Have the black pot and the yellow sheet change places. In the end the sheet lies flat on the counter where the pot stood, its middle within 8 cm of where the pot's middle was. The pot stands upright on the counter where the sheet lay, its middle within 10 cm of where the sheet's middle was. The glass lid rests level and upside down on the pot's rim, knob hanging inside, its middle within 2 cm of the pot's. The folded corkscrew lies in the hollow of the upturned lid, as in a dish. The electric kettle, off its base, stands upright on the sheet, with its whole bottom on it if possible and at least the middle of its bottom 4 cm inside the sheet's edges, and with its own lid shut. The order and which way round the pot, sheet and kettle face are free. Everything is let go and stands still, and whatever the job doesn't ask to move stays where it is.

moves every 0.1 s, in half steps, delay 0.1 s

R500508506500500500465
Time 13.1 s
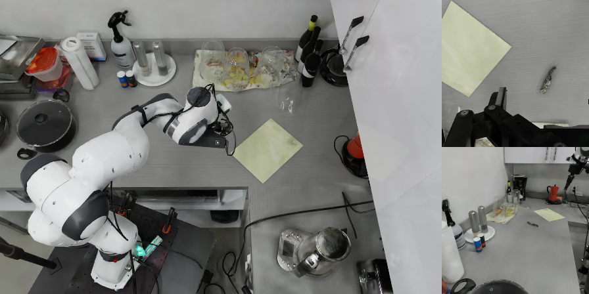C563 R492792411508598520401506512088e415689313

R498516512497502501465
R495536530497504501468
R494554547495506502479
R494568564495510502489
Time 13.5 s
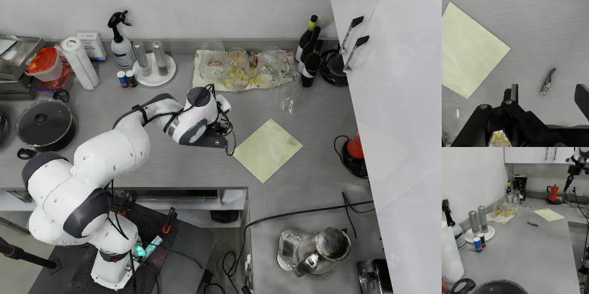C563 R492794412508598519401506512059e416689315

R495578573494510504500
R496570569495510502500
R499572568495510502500
R500570570494512504500
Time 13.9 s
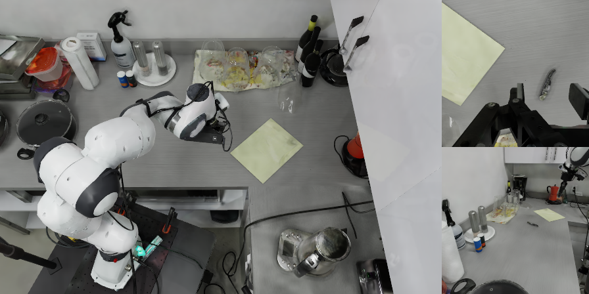C563 R490805420507599515401505515053e419690326

R500562564496512505500
R500566566497512503500
R500570570497512503500
R498564563497510503500
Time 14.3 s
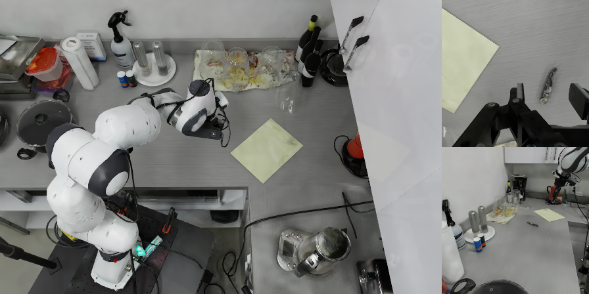C563 R489814428506599512402504519053e422693338

R497568567494510504500
R498572570494512504500
R500564566497512503500
R499570568497512503500
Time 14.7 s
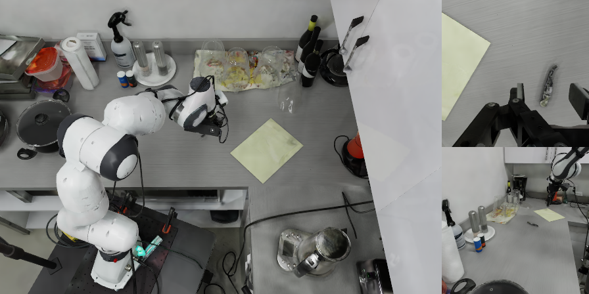C563 R487824436505600508403503522053e425698349

R498572570497512503500
R498566563497510503500
R497570567496510505500
R496574569494512504500
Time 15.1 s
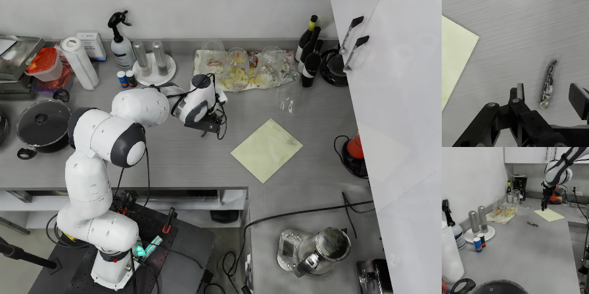C563 R486834444504600506403502526053e427704360

R496568563494512504500
R496572563494512504500
R494570557494510506500
R494564553495510507500
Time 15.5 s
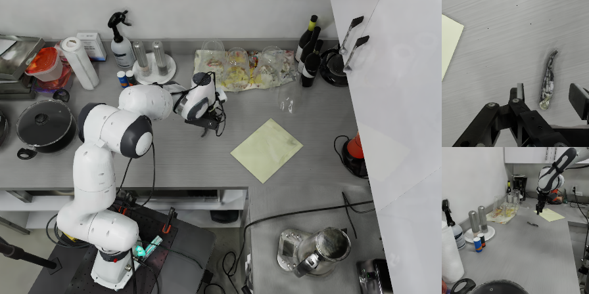C563 R486844452503600503404502529053e429712369

R496548541496508505500
R497542533496508505500
R497534526496508505500
R494532521496508505500
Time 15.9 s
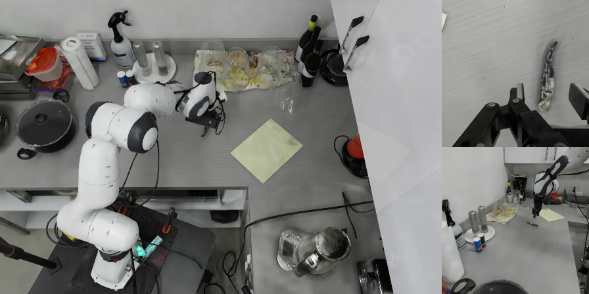C563 R485851457503600502405502531053e430719375

R493528519498506506500
R494526517498506506500
R493520512498506506500
R494520511498506506500
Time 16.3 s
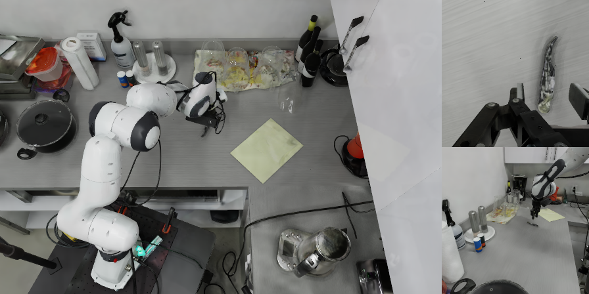C563 R485855460502600501405502532053e431722378

R495520509499504504500
R495520507499504504500
R494518504499504504500
R496512505499506504500
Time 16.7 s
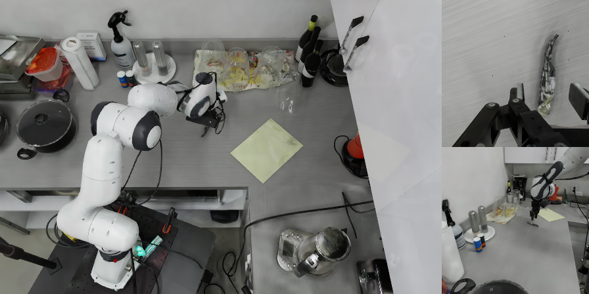C563 R485858460502600500405502533053e431724379

R496508505499506504500
R496504505499504504500
R495502502
R494502500499504504500
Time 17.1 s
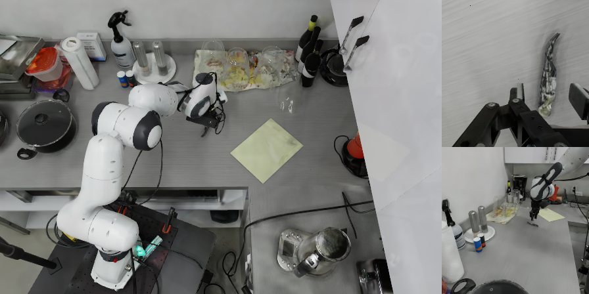C563 R485859461502600500406502533053e432725380

R496502501
hold
hold
hold
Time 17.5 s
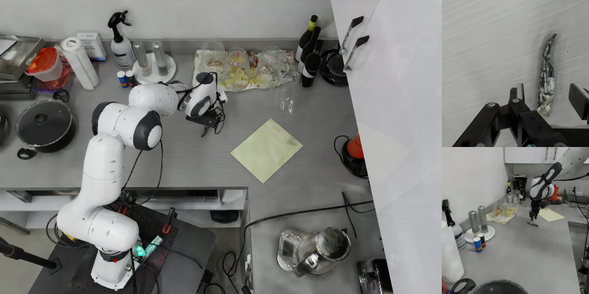C563 R485859461501600500406501534053e432726380

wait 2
R499508502
R497516503500502500500
R498530506
R498536506502504501500
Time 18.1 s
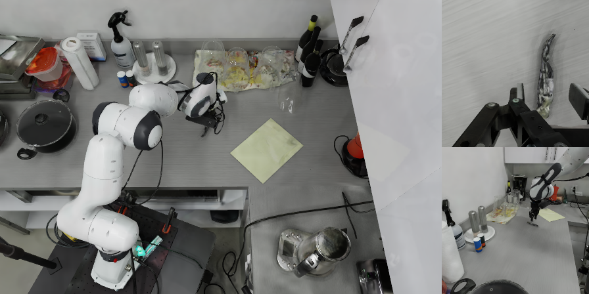C563 R484860461500600499406500535053e432727381

R502536507
R504532508
R507526509
R507524509
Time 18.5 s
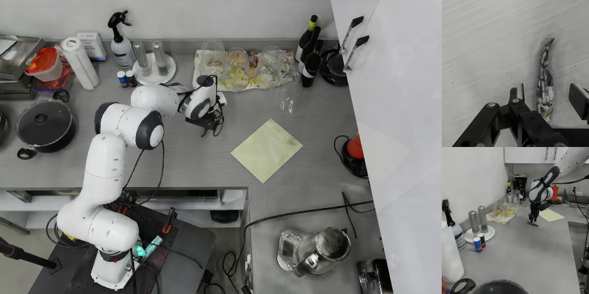C563 R483865461499600498407499536053e432729382

R507520509
R508520507
R508520507
R508516507
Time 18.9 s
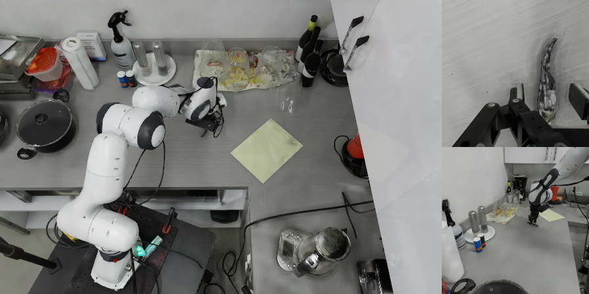C563 R483868461499600498407499537053e433731383

R508510507
R508506507503500497460
R506502506503500497460
R506500506503500497460
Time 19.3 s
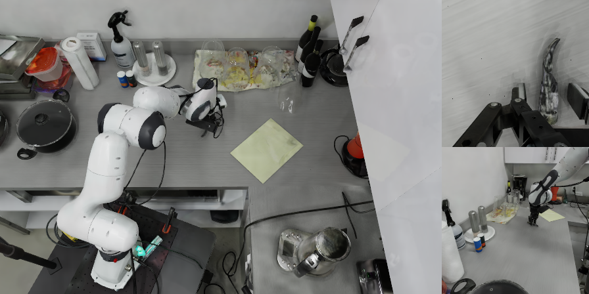C563 R483869461499600498407500537045e433733384

R505500504503500497461
R504502501503500499471
R503502499501500498481
R501502498500500500481
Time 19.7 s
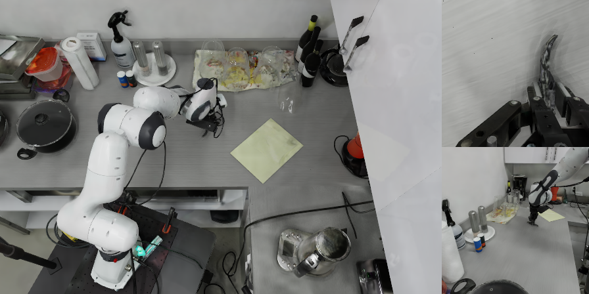C563 R484869462500600500407500537020e433733384

R499502497500500500481
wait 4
R499502496
R499502496
R499502496
R499502496
R499502496
R499502496
R499502496
R499502496
R499502496
R499502496
R499502496
R499502496
R499490496
R501476496
R516458491500502500490
R532440488500506500490
R559432483500510500490
R576428479498512499490
R570438478497512501490
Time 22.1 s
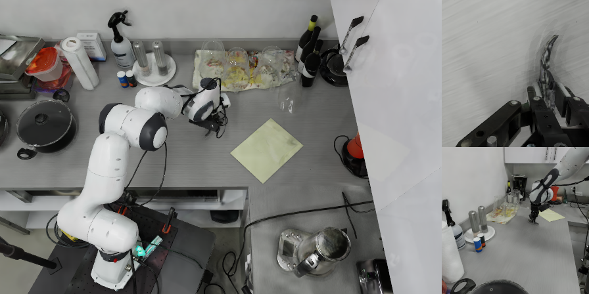C563 R490866462501600502408500540019e435732383

R573452480495512502490
R577464481497512503490
R580472484497514503490
R588478485497514503490
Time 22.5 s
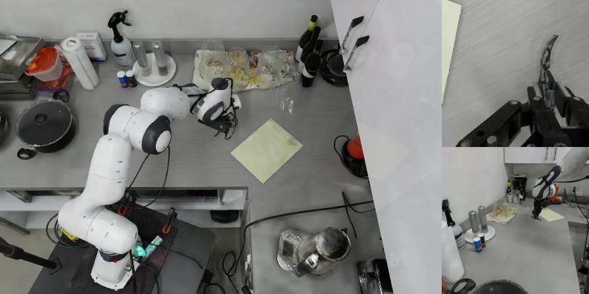C563 R501861458501600501411500546019e439731380

R593486489497514503490
R589490494497514503490
R591492495497514503490
R592490497497516501490
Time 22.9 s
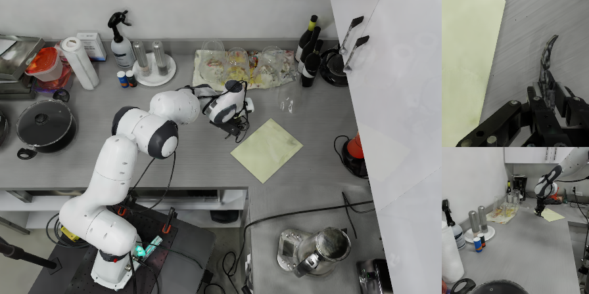C563 R515860454501600501415500552019e445734379

R590490499497514501490
R592490499499514502490
R594492498499514504490
R588492498499514504490
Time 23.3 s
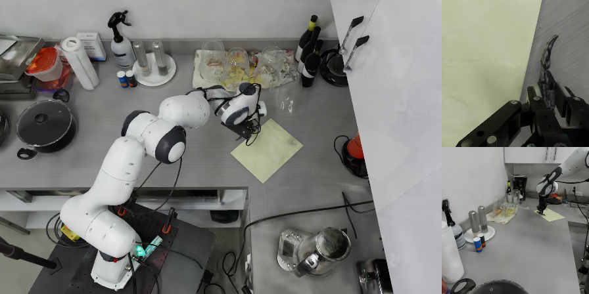C563 R528860451501600501419501559019e450739378

R583502500497514503490
R571508504497512501490
R559512509497508501490
R538506514
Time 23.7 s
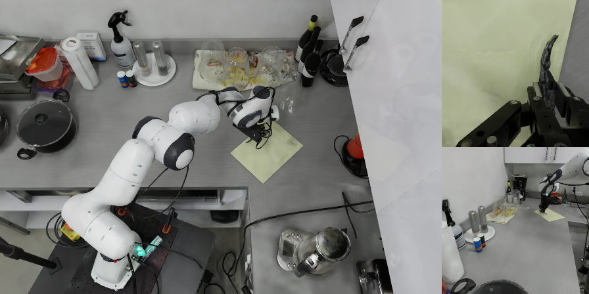C563 R540862448501600501424500564019e456747377

R525510513
R516508514497502501490
R512508513
R510508512
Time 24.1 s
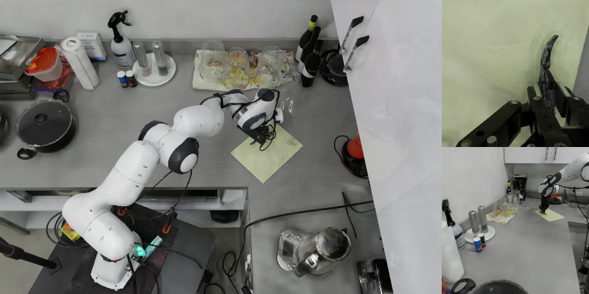C563 R544866448501600501425500566019e459753377

R507500511
R505500510
R503498510
R500500511
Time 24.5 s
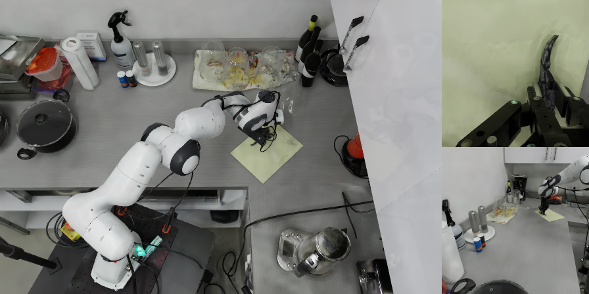C563 R546869448501600500425501566019e460756377

R498500510
R497502509
R497500508
R495500507
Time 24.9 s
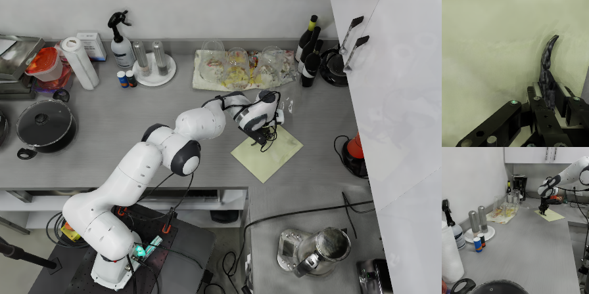C563 R546869448501600501425501566019e460757377

R495500507499500504530
R495500507499500504530
R495500507499500504530
R498498506497500501520
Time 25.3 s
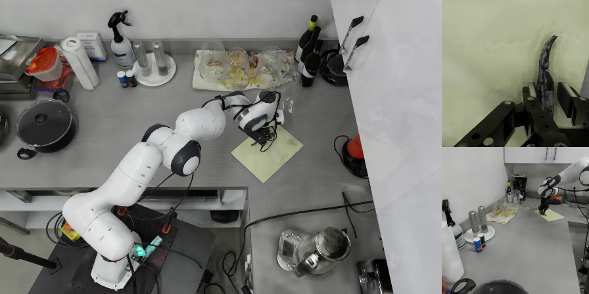C563 R546869449501600501425500566034e460758377

R499498502497500501510
R502496501
R499494502
R499494502
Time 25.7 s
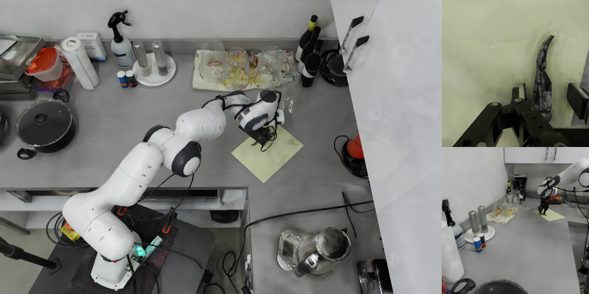C563 R546870449499600500425500566050e461760377

R497496501
R497496501
hold
hold
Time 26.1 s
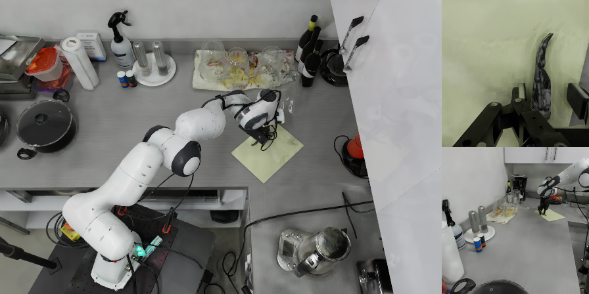C563 R546869450500600500425500566050e461760377

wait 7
R499486497
R499474497
R501458496500494500500
R503442492500490500500
R507440486498478499460
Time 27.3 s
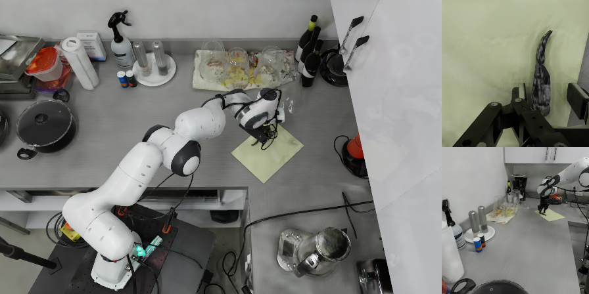C563 R546867450500600500425500566050e460759377

R513444477499466497460
R517462470497456497460
R522478463495450496466
R527490461496446494476
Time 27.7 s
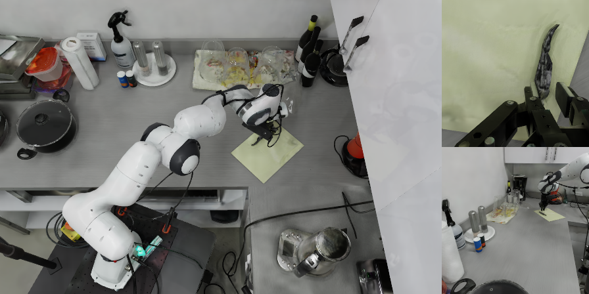C563 R549859449502600501417501556020e460755376

R529496462496442494486
R529496466498442495500
R532494471500442494500
R533492474503442492500
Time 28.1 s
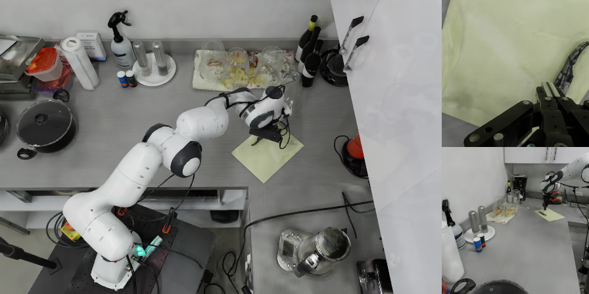C563 R553859444503600498406504533001e462754374

R533490474503440492500
R531490473503440492500
R530490475503440492500
R530490475503440492500
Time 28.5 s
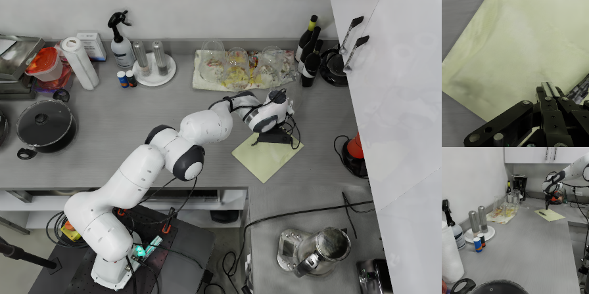C563 R558859440506600500400506507001e464753372

R530490475505440493500
R530492477505442493500
R530494477505444493500
R524508481505452493500
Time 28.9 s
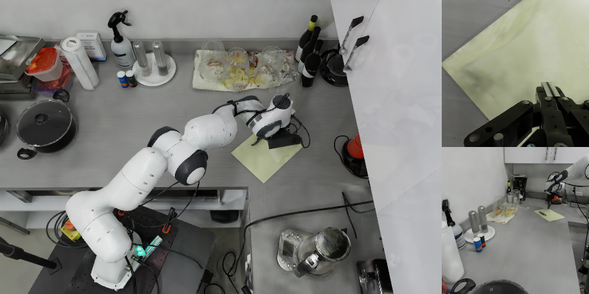C563 R563859436507600503402508481001e467753369

R520518486505460493500
R513518492502472494500
R510522497502480494500
R510524502502486494500
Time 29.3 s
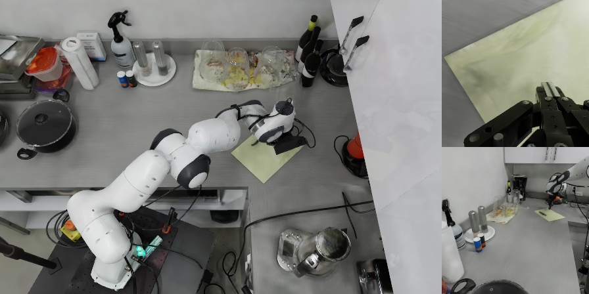C563 R565860434507600505406508466001e469753367

R509528503502488494500
R512528502502490494500
R515526501502490494500
R516524502503492492500
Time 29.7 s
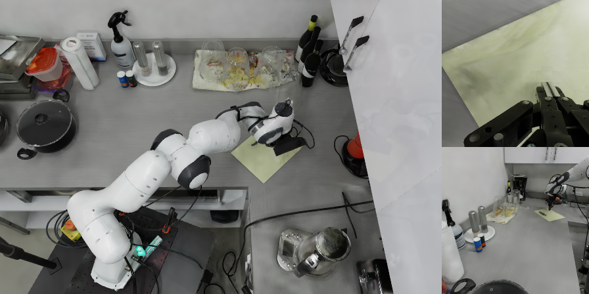C563 R564864433506600505407508464001e469754367

R518522504503492492500
R518520504505492493500
R518514504504492495500
R518510504504492495500
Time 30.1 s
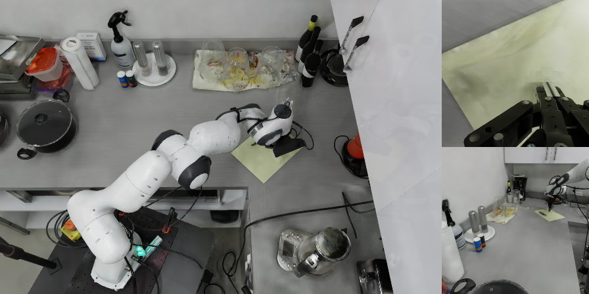C563 R564866433507600505407508463001e469755367

R519506505502494494500
R519504507503494492500
R519504507503494492500
R519504507503494492500
R515504505504494495500
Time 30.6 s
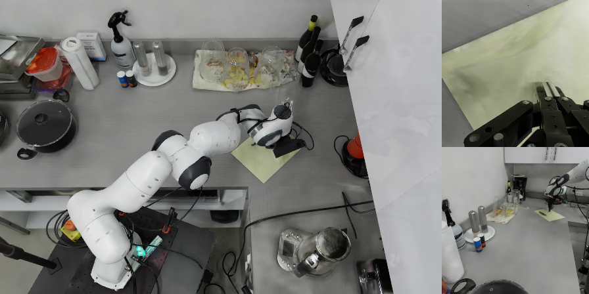C563 R564867433508600506408509463001e470756367

R511504504
R508502503
R504500501
hold
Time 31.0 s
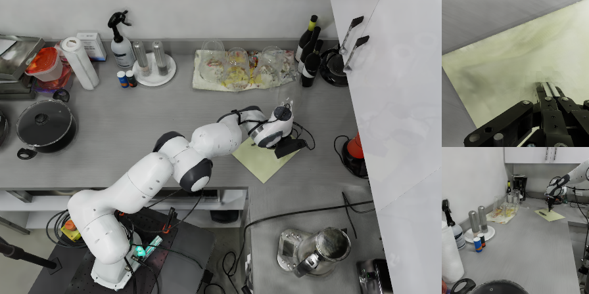C563 R566867434509599507409511461001e471757366

hold
hold
hold
hold
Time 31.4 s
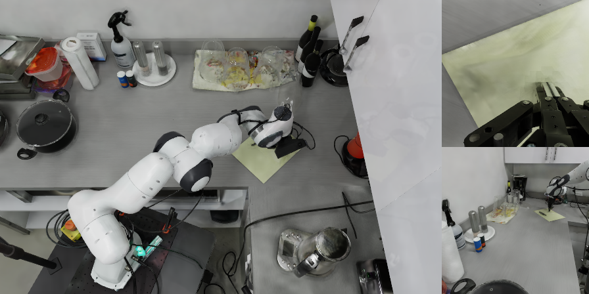C563 R566867434509599508409512461001e471757366

R498504499
R498510499
R498518499
R500524500
R502520501
R504516501
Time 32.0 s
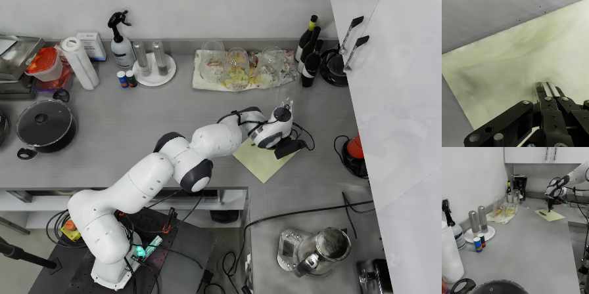C563 R566869434509599507409511461001e471758366

R497512501497500501500
R491514501
R480514503496500505500
R468514505495500507500
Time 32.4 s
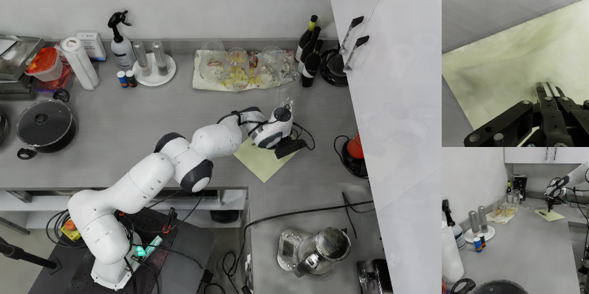C563 R566869434510599508409512460001e471759366

R452514510493502508500
R436514511492502510500
R417516510489502513500
R402516507488504515500
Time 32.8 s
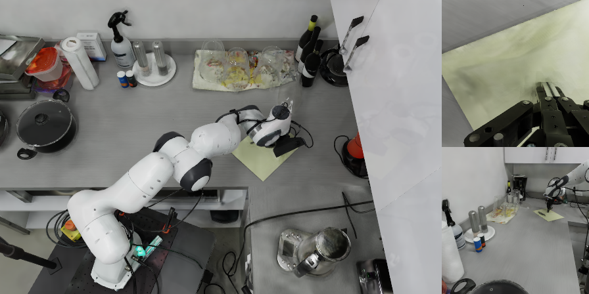C563 R564869437509599508409511459001e470758367

R389514500486504516500
R382512496486506516500
R377514492486506514500
R375512487487506512500
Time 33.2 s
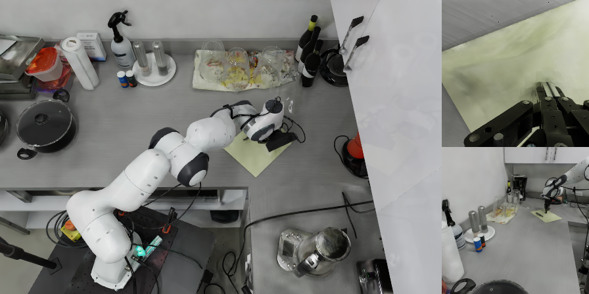C563 R554869442505600505410507458001e467755370

R376510483490506511500
R377506481490506509500
R380506480494506506500
R382506480494508506500
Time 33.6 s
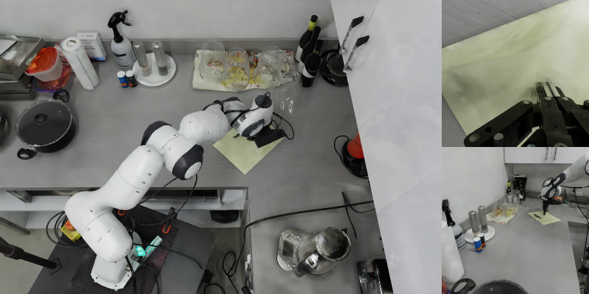C563 R541869444502600503410503458001e462748372

R380506480494508504500
R380502478494508504500
R382504479494506504500
R383508477494506504500
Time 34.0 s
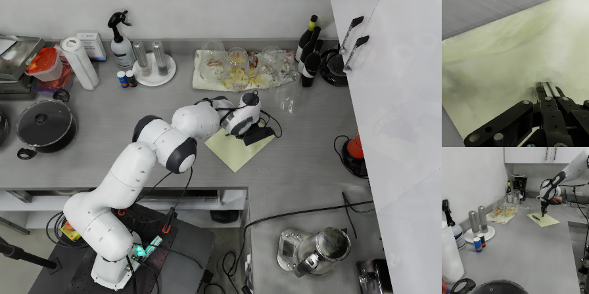C563 R528869446501600502409502458001e457741374

R387508476495506502500
R387508476495508502500
R387506476495508502500
R388508474495508502500
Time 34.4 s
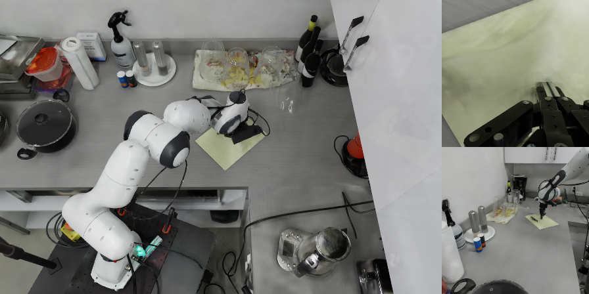C563 R515869448501600502409502458001e452735375

R388506474495506502500
R390506475495506502500
R390510475495506502500
R392512476495508502500
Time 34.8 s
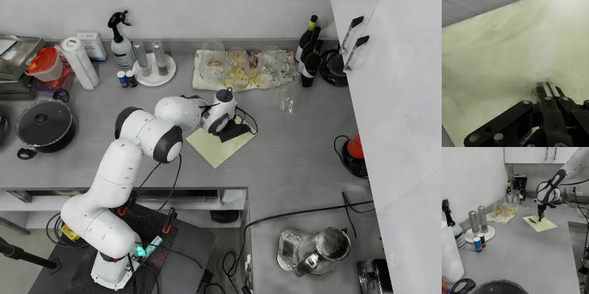C563 R502869450501600502410502457001e447731376

R394512476495508502500
R394514476495508502500
R394508476495508502500
R396508477495506502500
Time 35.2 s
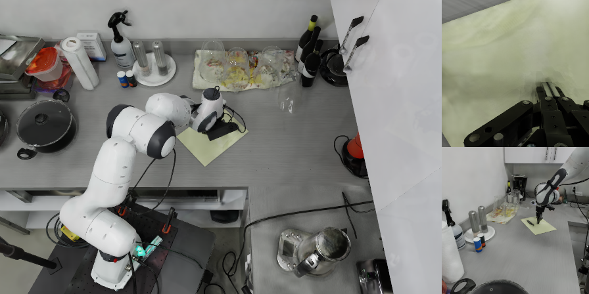C563 R489869452501600502409501458001e441728377

R395512479495506502500
R399506480496508501500
R401506481496508501500
R402504483496508501500
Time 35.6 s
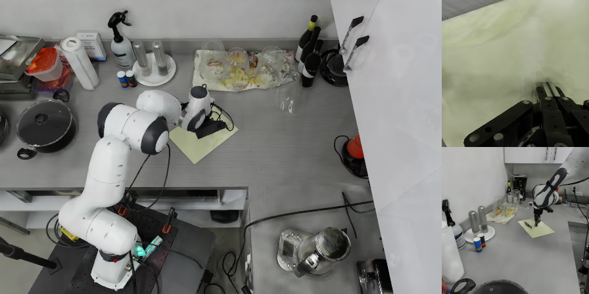C563 R476869454500600502410501457001e436725378

R404506484496506501500
R407508487496506501500
R409508488496508501500
R410508491494508500500
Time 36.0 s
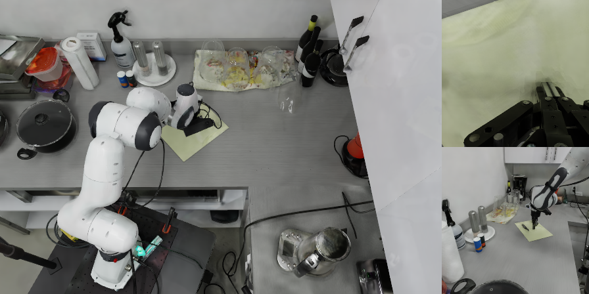C563 R463869457500600502410501457001e431724379

R411508493494508500500
R412504496494506500500
R407506498494508498500e452494508
R391510507494508498500
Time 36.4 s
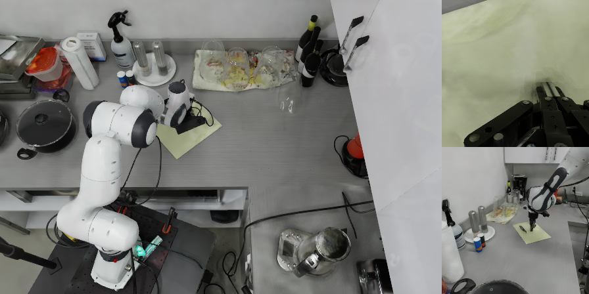C563 R454869460499600502410500457001e426723380

R397514509494508498500
R416516510494508498500
R429520513494508498500
R436518517494508498500
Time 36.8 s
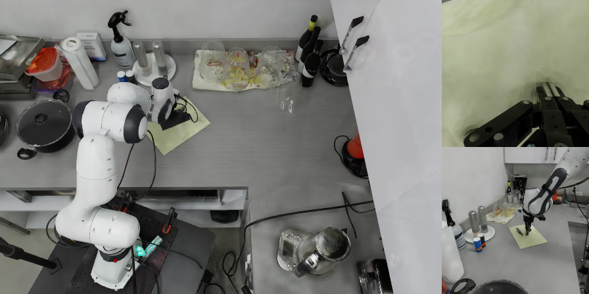C563 R438869464499600502410500457001e419723382

R438520524494508498500
R438518531494508498500
R439520533494506500500
R446518531492506499500
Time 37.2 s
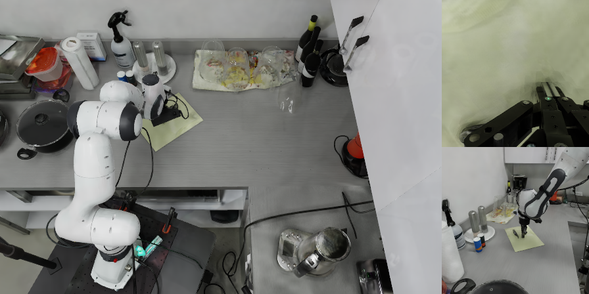C563 R427869470499600503409501458001e415725384

R460518522492506499500
R468518518492508497500
R476520515494508498500
R479524511494506498500
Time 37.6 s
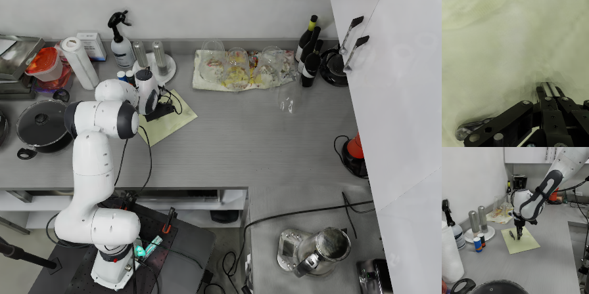C563 R420869475499600503409500458001e412728386

R486524503492506497500
R487526500492506497500
R487524500492506497500
R487524500492506497500
